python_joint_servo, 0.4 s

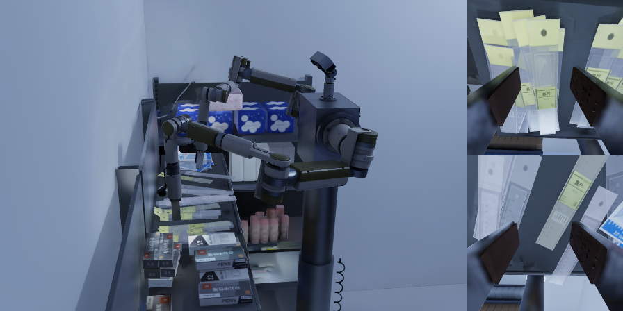R joints 14 86 -76 -83 -92 -110, 516 -62 90, 11 0 -99, 2 -100 0, 54. L joints -9 62 -65 -97 99 -41, 608 341 68, -3 0 -100, 5 -100 0, 54. Camera 566 1774 793, -10 -93 -34, -99 11 0
right.servo_j([0.243, 1.495, -1.325, -1.444, -1.612, -1.914])
right.gripper.move(0.054)
left.servo_j([-0.163, 1.088, -1.127, -1.688, 1.726, -0.712])
left.gripper.move(0.054)

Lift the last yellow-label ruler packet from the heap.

right.servo_j([0.118, 1.453, -1.308, -1.566, -1.611, -1.584])
left.servo_j([-0.157, 1.084, -1.134, -1.687, 1.722, -0.711])
